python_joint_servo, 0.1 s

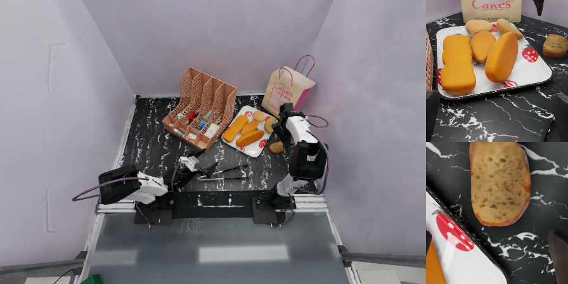R joints -6 93 70 -54 21 62, 321 -369 113, 18 -39 -90, -94 -35 -4, 90. L joints -66 73 5 83 -18 5, 174 30 191, 65 -72 24, -74 -67 -1, 88. Camera -196 10 951, 51 0 -86, 0 -100 -1
right.servo_j([-0.100, 1.621, 1.225, -0.948, 0.364, 1.079])
right.gripper.move(0.090)
left.servo_j([-1.158, 1.282, 0.087, 1.441, -0.313, 0.081])
left.gripper.move(0.088)

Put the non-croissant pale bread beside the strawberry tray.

right.servo_j([-0.094, 1.654, 1.175, -0.909, 0.406, 1.143])
right.gripper.move(0.091)
left.gripper.move(0.089)
